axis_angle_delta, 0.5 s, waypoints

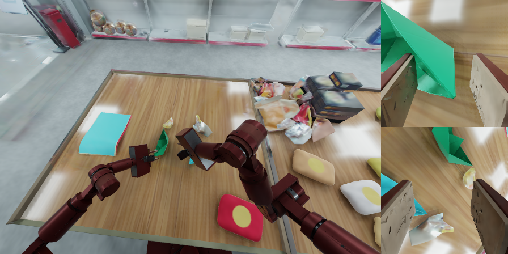R 485 18 251, 42 38 -82, 61 55 57, 36. L 521 180 57, 48 -51 -72, -86 -10 -50, 33. Base. Head 0 58. Camera 272 1 744, 53 -2 -85, -2 -100 1

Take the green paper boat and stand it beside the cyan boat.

right position: 0.0 0.0 0.0; rotation: -0.41 0.55 -0.73 0.1
left position: -0.7 0.6 1.3; rotation: 0.06 -0.75 -0.66 0.7; gripper: 3.6
base: 0.0 0.0 0.0
head: 0.1 -0.1
